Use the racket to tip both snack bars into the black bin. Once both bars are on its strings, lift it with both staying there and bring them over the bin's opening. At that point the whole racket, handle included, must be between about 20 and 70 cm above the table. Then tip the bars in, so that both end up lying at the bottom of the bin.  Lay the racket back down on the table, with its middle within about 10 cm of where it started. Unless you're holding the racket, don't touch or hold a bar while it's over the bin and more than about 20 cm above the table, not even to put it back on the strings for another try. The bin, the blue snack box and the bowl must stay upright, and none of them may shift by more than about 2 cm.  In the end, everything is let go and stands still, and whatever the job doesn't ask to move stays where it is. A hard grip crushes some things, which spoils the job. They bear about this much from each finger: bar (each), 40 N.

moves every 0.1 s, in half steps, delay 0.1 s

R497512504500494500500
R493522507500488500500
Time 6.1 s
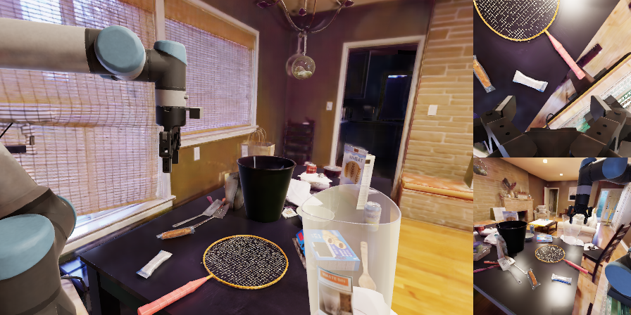C513 R458544408497600500505500400085

R482556518500472500500
R471588526500458500500
R458626537500440500493
R447656547500426498493
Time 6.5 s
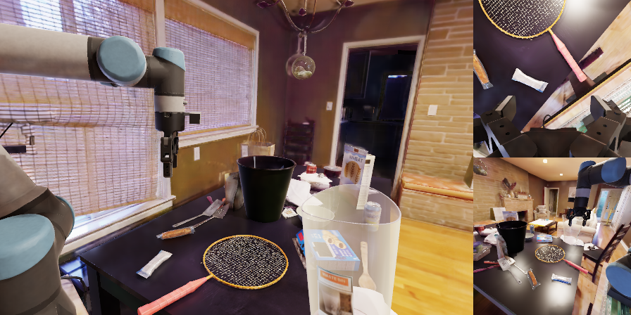C513 R456551411497600500518501402085

R440676554500418498490
R434688556500412498490
R432692557500408498492
R430696557500406500494
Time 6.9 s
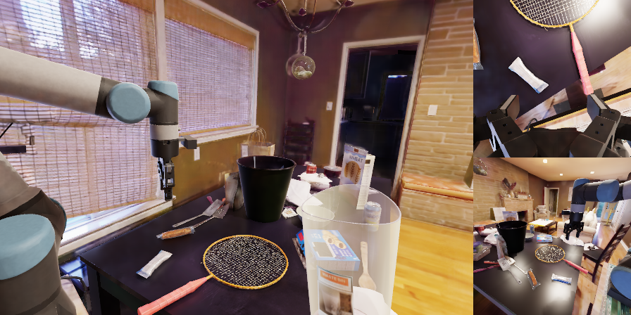C513 R450572417499600500550501413076

R430696557500406500492
R430696557500406500493
R434684552500412498493
R437670548500418498494
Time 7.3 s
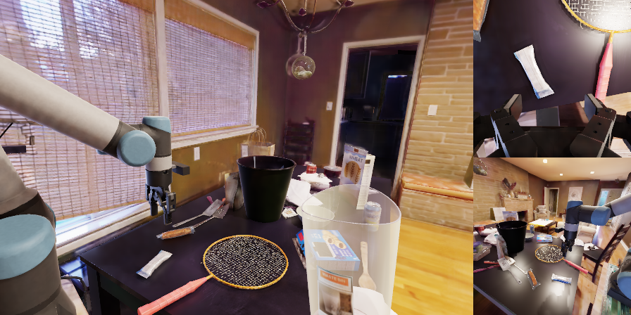C513 R443595425499600500579500439069

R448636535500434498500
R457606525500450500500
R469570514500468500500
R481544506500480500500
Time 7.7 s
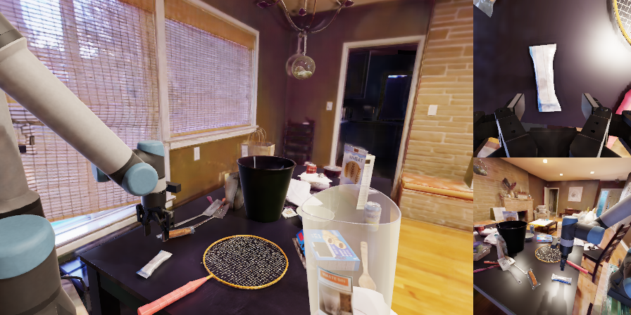C513 R437610430500600500592500462066

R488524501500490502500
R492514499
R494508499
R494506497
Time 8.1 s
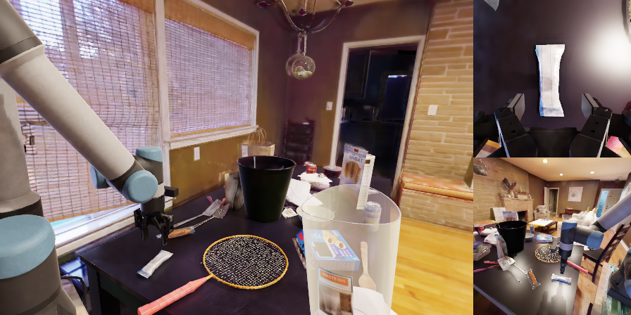C513 R436613430500600501594500466066

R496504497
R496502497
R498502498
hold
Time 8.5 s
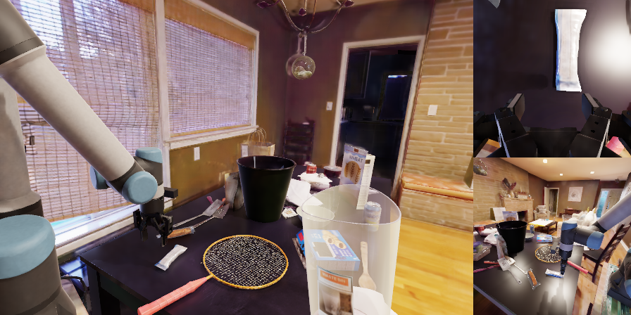C513 R436613430500600500594501466066

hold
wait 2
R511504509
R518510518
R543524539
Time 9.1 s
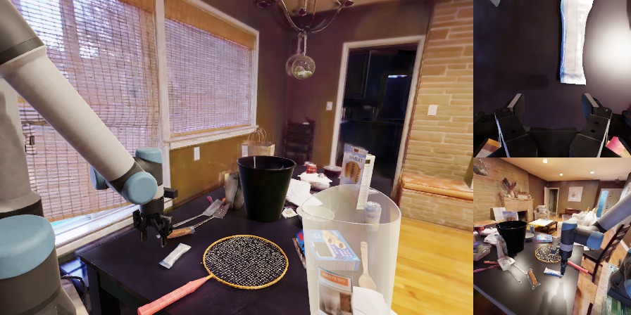C513 R436614430499600500594501466066

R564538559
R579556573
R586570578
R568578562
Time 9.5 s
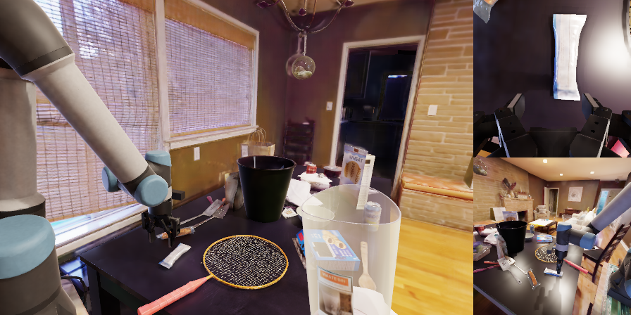C513 R443619437499600500594501466066

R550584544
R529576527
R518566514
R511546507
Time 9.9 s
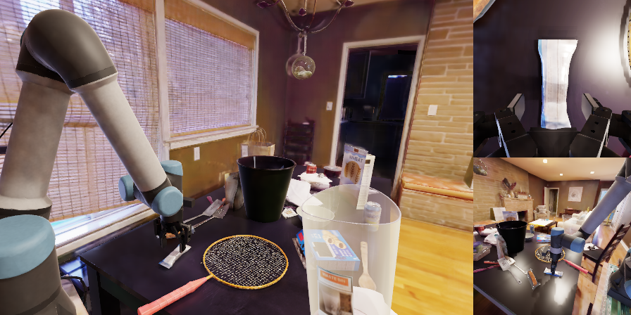C513 R448628442499600500594501466066

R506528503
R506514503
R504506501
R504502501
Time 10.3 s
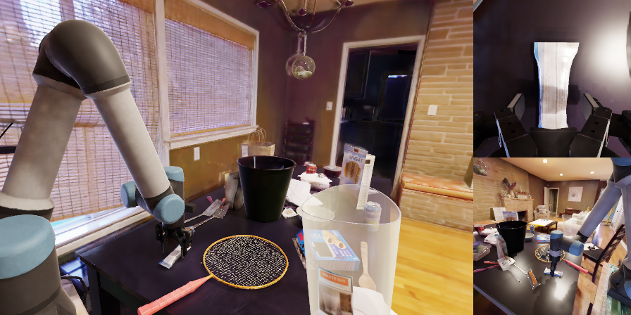C513 R449632442499600500594501466066

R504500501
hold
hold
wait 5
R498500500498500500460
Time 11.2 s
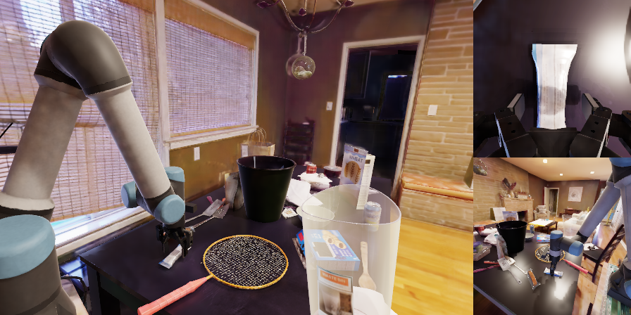C513 R449632442500600500594501466066

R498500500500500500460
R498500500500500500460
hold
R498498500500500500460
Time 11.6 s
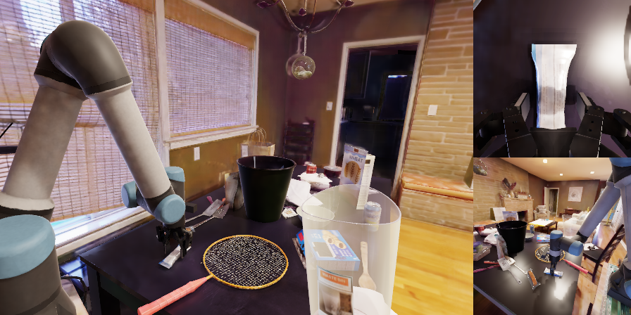C513 R449632442500600500594500466040

R498498500500500500460
R498494498500500500467
R498494498500500500467
R498480498500500500467
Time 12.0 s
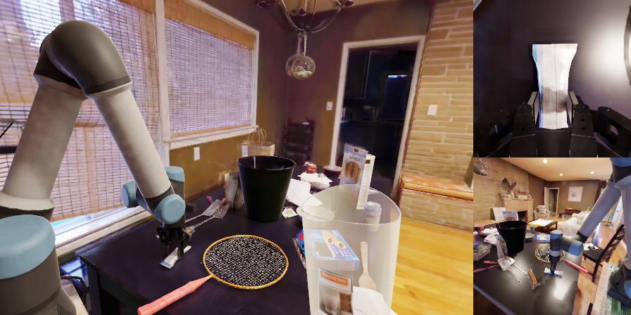C513 R449631442500600500594500466033

R498464498
R512428497500502500490
R528394495500506500490
R577392485500516500490
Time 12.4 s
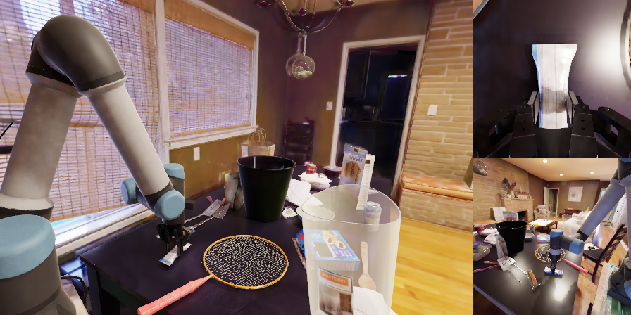C513 R450626442499600500594501465033

R622402475500526498490
R665432466500534498490
R693458460500540498490
R710476456500544500490
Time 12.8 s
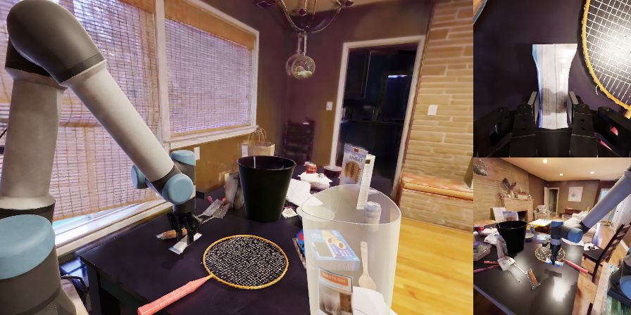C513 R464616439500600500590500455033

R718488453500546500490
R722496451500548500490
R724500450500548500490
R704520455500544500490
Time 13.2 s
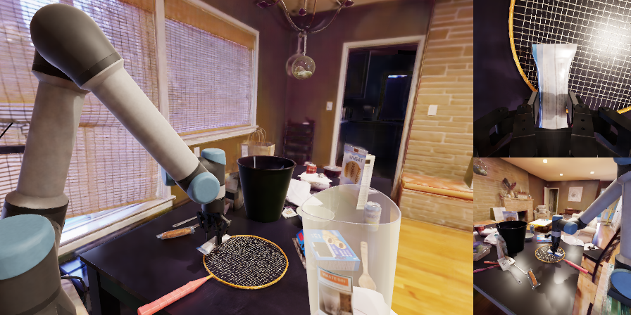C513 R490614434500600500579500439033

R686538459500540500490
R633564470500530500490
R588584477500520500490
R551582486500512500490
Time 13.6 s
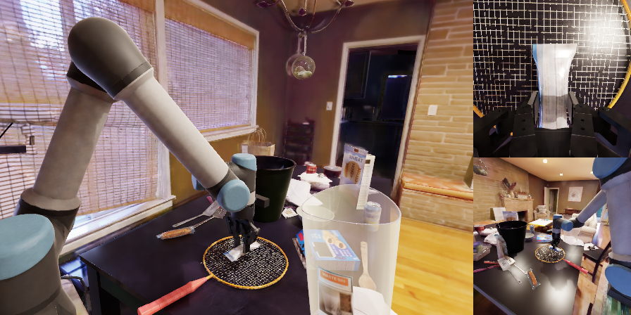C513 R510619430500600500569500428033

R525572491
R513550494
R508532497
R504518498
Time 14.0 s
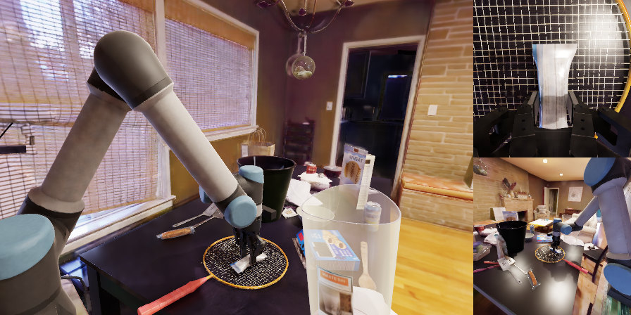C513 R513627429500600500567500426033

R504510498
R504506498
R502502498
hold
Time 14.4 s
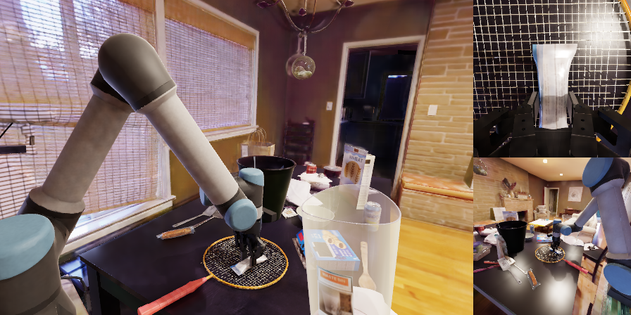C513 R514628429500600500567500426033

hold
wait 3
R500500500500500500517
R500500500500500500517
R500500500500500500517
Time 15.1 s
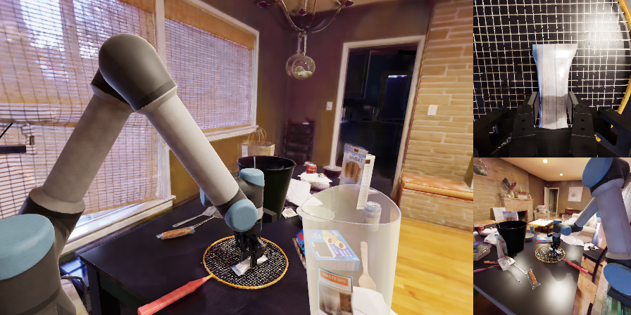C513 R514628429500600500567500426033

R500498500500500500517
R500484500500500500516
R500468500
R489426507
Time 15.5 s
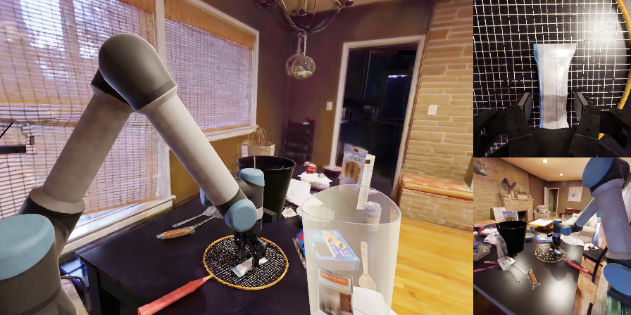C513 R514628429500600500567500426050

R480388515500502500500
R435390544500508500500
R392402572500514500500
R353434597500518500500
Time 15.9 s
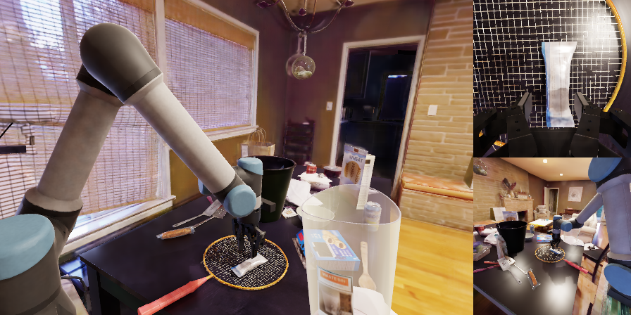C513 R510616432500600500566500425050

R324462612500522500500
R309482622500524500506
R302492625500526500506
R298498627500526500508
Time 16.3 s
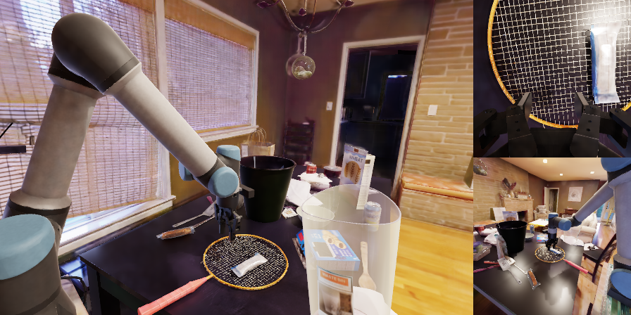C513 R489612446500600500558500419050

R296500628500526500508
R296502628500526500506
R294502628502526500500
R303504623502524500505
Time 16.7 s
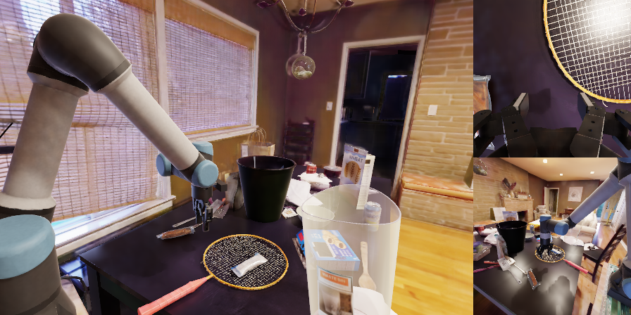C513 R465612461500600499548500413058

R313504618502524500500
R348504595500520500500
R380502575500514500500
R419502548500510500500
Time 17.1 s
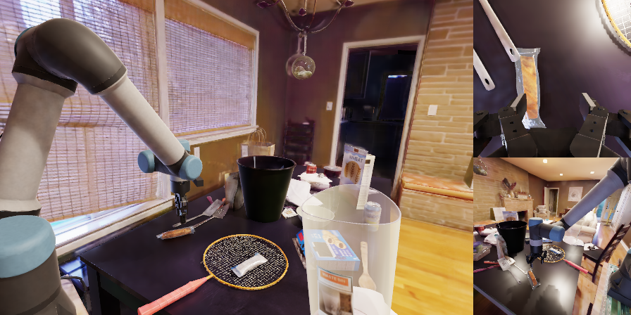C513 R445613474500600500540500408062

R451502530
R472502516
R485500508
R491500505
